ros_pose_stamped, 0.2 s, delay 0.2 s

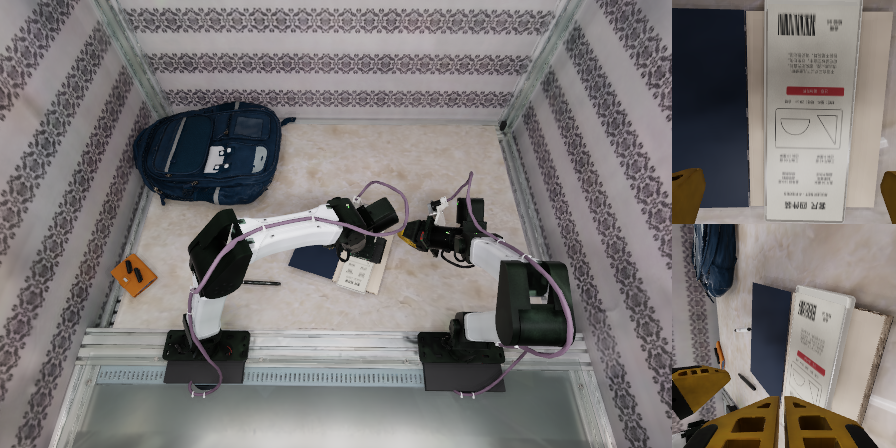R 265 -172 100, 36 80 -48, -7 -48 -87, 0. L 228 -52 98, 30 -9 -95, -30 -95 0, 89. Camera -193 -9 954, 49 1 -87, 1 -100 0
right_pose: {position: {x: 0.2648, y: -0.1725, z: 0.1005}, orientation: {x: -0.850, y: 0.124, z: -0.138, w: 0.493}}
right_gripper: {position: 0.0000}
left_pose: {position: {x: 0.2285, y: -0.0516, z: 0.0982}, orientation: {x: 0.976, y: -0.150, z: 0.155, w: 0.023}}
left_gripper: {position: 0.0893}

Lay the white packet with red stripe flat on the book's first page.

right_pose: {position: {x: 0.2645, y: -0.1724, z: 0.1005}, orientation: {x: -0.850, y: 0.124, z: -0.138, w: 0.493}}
left_pose: {position: {x: 0.2204, y: -0.0438, z: 0.1041}, orientation: {x: 0.976, y: -0.156, z: 0.148, w: 0.021}}
left_gripper: {position: 0.0879}
